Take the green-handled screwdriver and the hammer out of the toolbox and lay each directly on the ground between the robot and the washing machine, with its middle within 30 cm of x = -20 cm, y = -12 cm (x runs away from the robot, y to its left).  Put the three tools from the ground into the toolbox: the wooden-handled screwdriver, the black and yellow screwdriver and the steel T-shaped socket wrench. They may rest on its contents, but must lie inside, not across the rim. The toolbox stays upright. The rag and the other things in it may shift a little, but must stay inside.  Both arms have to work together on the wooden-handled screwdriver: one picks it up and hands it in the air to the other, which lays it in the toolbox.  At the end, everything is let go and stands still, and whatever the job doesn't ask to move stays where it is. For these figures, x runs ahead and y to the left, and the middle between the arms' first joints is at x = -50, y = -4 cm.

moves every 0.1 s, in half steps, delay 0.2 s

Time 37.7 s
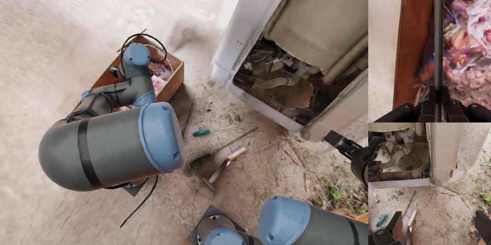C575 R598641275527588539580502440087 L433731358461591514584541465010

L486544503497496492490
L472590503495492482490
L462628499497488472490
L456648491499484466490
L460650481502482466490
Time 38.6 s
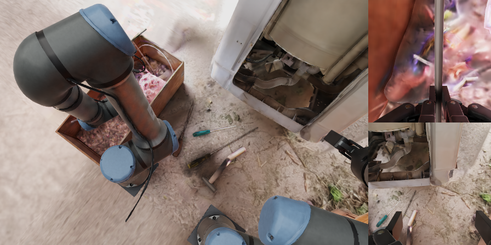C575 R598641275527588539580502440087 L423767356487598511596515477010

L497522492504496493490
L500506497
hold
hold
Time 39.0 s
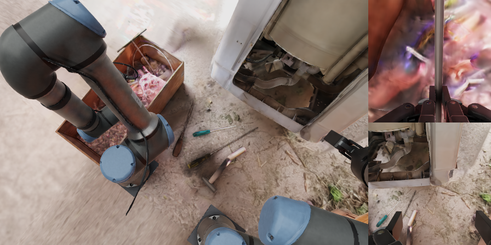C575 R598641275527588539580502440087 L422776353495599515598507482010

hold
L501508499
L503516497
L501514499
L500514500
L500514500497500500490
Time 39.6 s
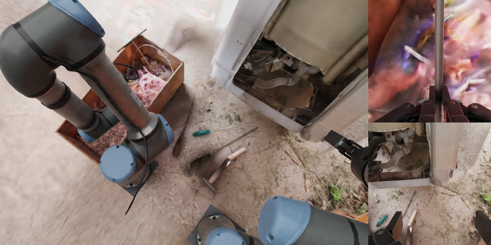C575 R598641275527588539580502440087 L422778353495599515598507482010

L501516499
L500512500
L500512500
L500508500500498500518
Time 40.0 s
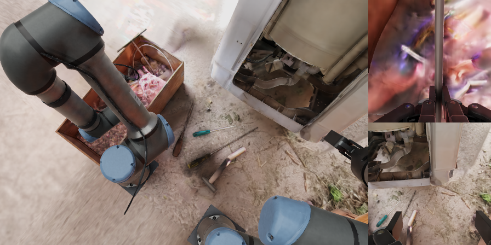C575 R598641275527588539580502440087 L422780353496599514598507482010

L500504500500498500518
L500500500500500500518
L500500500500500500508
L500494500500500500505
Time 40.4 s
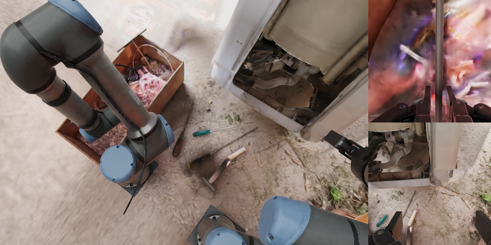C575 R598641275527588539580502440087 L422782353495599514598507483025

L500488497500500500505
L501480496500500500513
L501476496500500500508
L500476497500500500513
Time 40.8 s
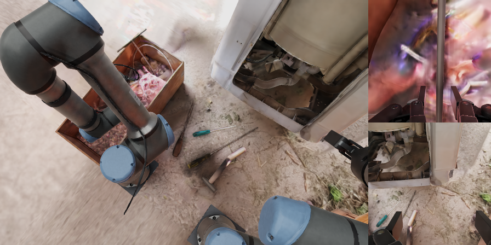C575 R598641275527588539580502440087 L422780353495599514598507483034

L500480497500500500505
L500488497500500500505
L500494500
hold
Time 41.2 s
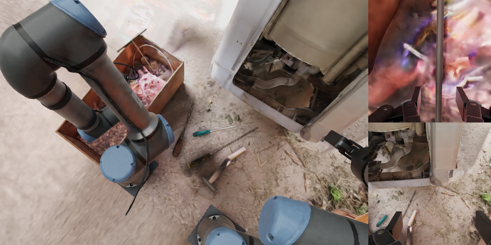C575 R598641275527588539580502440087 L423776352495599514598507482047

hold
hold
L509494506501504501500
L530474518499516504500
L563446533499532510500
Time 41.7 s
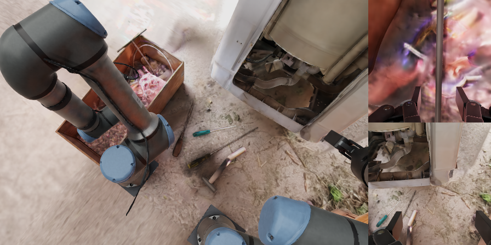C575 R598641275527588539580502440087 L423776352495599514598507482047

L595416542497546514500
L624396536500554517500
L642380523500556517500
L644378504503556517500
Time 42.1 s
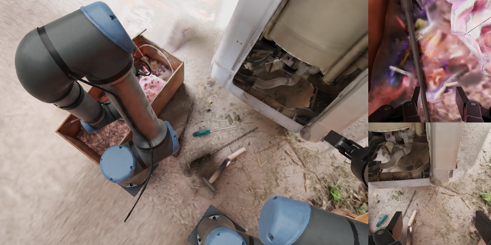C575 R598641275527588539580502440087 L435765358492599514592512462047

L634386488502550516500
L609408477504542513500
L570440479503526508500
L531474488501512504500
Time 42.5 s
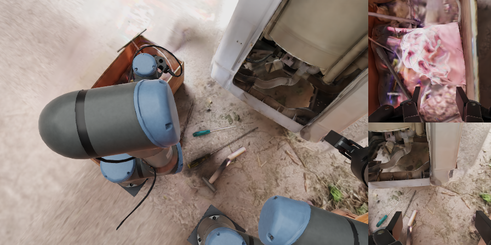C575 R598641275527588539580502440087 L461744358488598518572522434046

L507494496
hold
hold
hold
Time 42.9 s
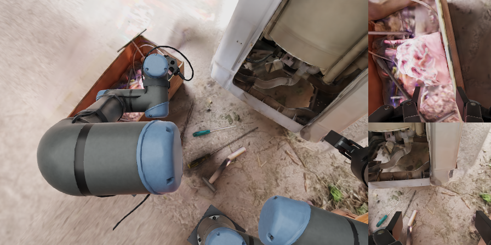C575 R598641275527588539580502440087 L467739356486597520566524429046

L508506500501502499500
L535522495499504496500
L575546486496506493500
L613570470494508492500
L641590450493510490500
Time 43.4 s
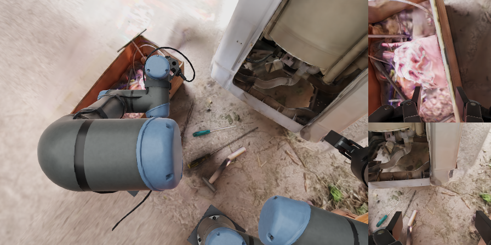C575 R598641275527588539580502440087 L471741356488597520565523427046

L657606421491512489500
L662620390487512487500
L655626361487514490500
L635628333484514493500
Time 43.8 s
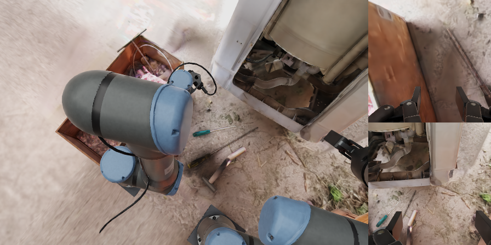C575 R598641275527588539580502440087 L496758345496599516561515423046

L609622316484514496500
L578614314484510499500
L548600324487510502500
L523582347489508503500
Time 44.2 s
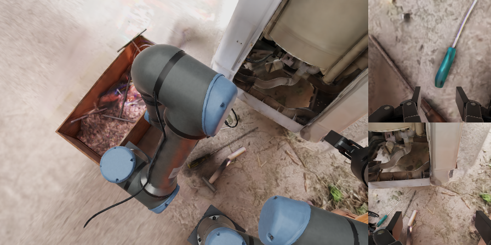C575 R598641275527588539580502440087 L520780315501600507555505417046

L507562381493506502500
L499538424494504500500
L497518466
L498504490
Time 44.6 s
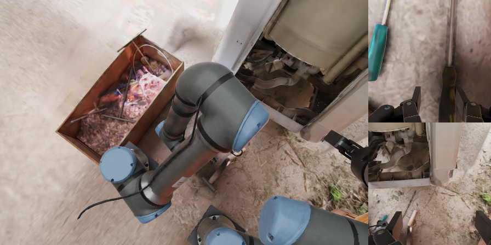C575 R598641275527588539580502440087 L525795289500600501551501414046

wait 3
L499506496
L498514493
L498520493
L498522493501502501500
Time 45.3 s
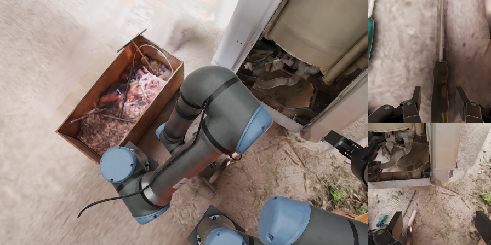C575 R598641275527588539580502440087 L524796286500600500550500413046

L497522494
L499522496
L499520499
L500520497
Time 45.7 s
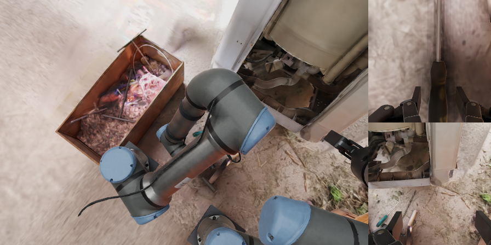C575 R598641275527588539580502440087 L524800285500600500549501413046

L499518499
L499518499
L500516500
L500514500
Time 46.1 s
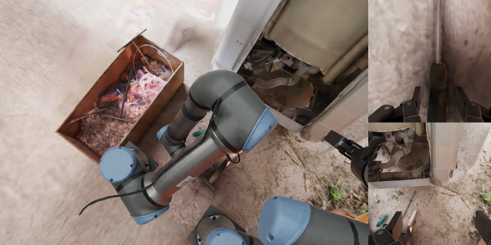C575 R598641275527588539580502440087 L524804285500600500549501413046

L500506500500500500460
L499500501500500500460
L500498500500500500460
L500496500500500500473
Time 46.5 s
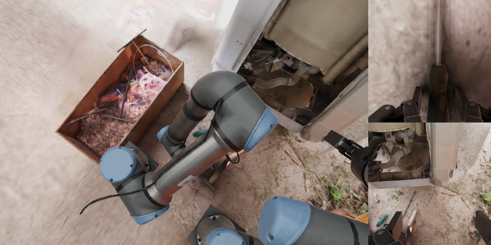C575 R598641275527588539580502440087 L524806285500600500549501413037

L500490500500500500476
L500484500500500500476
L500476500500500500476
L500474500
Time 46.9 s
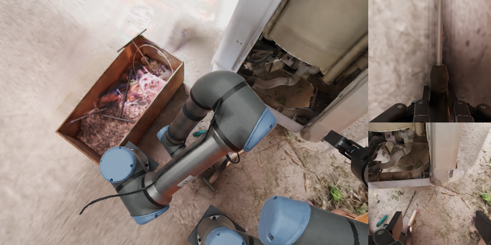C575 R598641275527588539580502440087 L524805285499600500549501413025

L500474500
L500478500
L500486500
L500494500
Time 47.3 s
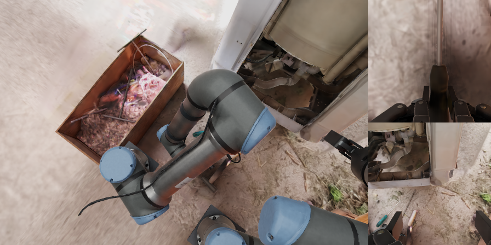C575 R598641275527588539580502440087 L524800285499600500549501413025

hold
hold
L497492509499498501490
L495478537497492500490
L488454572496482501490
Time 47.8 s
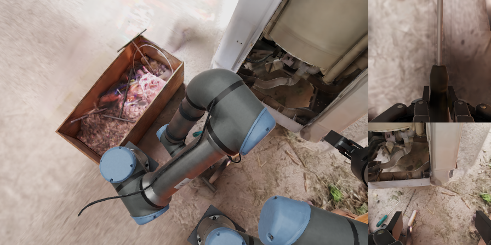C575 R598641275527588539580502440087 L524799285499600500549501413025

L476434605494472500490
L458414624492464500490
L435406630490458499490
L417400623491458497490
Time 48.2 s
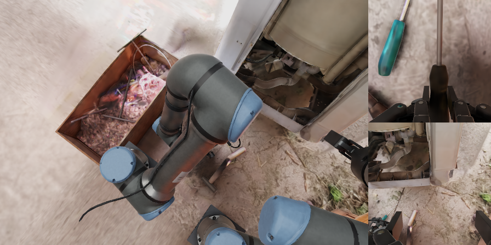C575 R598641275527588539580502440087 L521790298499600497560498420025

L405404606491458497490
L404412582491462494490
L412426559493466496490
L428444539496474496490
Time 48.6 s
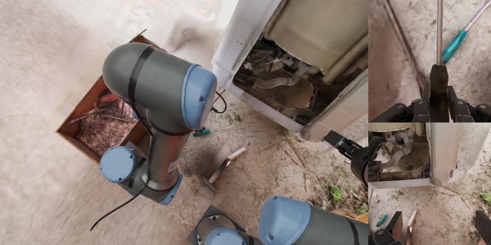C575 R598641275527588539580502440087 L506773320502600491579493439025

L454466522497482497490
L480486509499492499490
L496496501
hold
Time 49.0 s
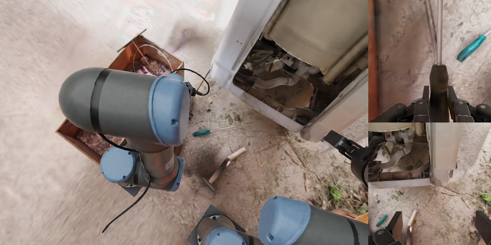C575 R598641275527588539580502440087 L494763326506599488587489452025

hold
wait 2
L496496507501500499490
L485482524504498493490
L470464549507496487490
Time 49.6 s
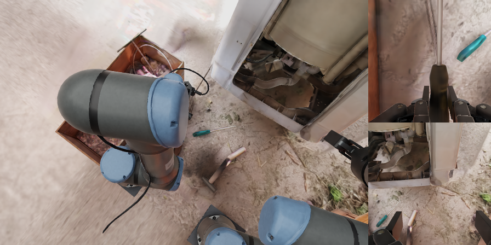C575 R598641275527588539580502440087 L494763327506599488587489452025

L450446569511494483490
L433432580515494481490
L415420585521494481490
L404414582525494483490
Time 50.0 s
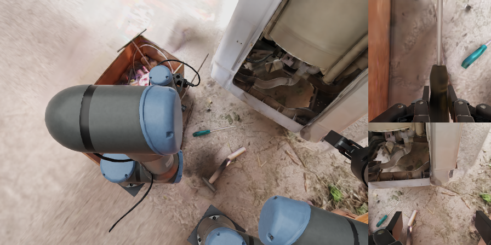C575 R598641275527588539580502440087 L487756336514599494587485454025

L396416572528494485490
L399420558530494490490
L407430544527494495490
L427444529521496498490
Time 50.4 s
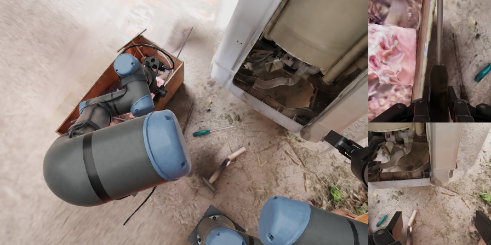C575 R598641275527588539580502440087 L470741350524597510588483455025

L454466516513498498490
L480484509
L494496503
hold
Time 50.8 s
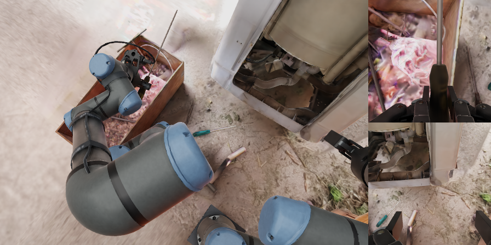C575 R598641275527588539580502440087 L458732355525594522588487455025

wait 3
L490508499499500501490
L460528498497498503490
L416558491493498504490
L378586476489498506490
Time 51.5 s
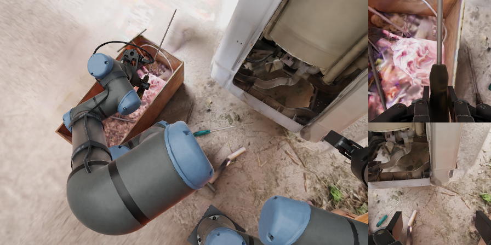C575 R598641275527588539580502440087 L456732355525594522588487455025

L355606454485498504490
L350618427484498502490
L360624403483500497490
L382620386486500495490
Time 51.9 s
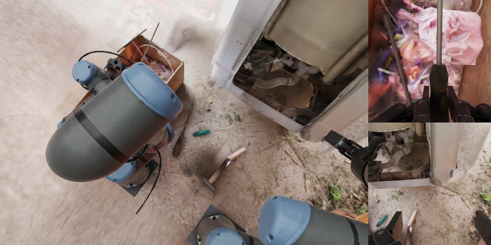C575 R598641275527588539580502440087 L434748350522596516589486457025

L412610378487502490490
L442596382491502489490
L466578397493502487490
L483558420496500490490
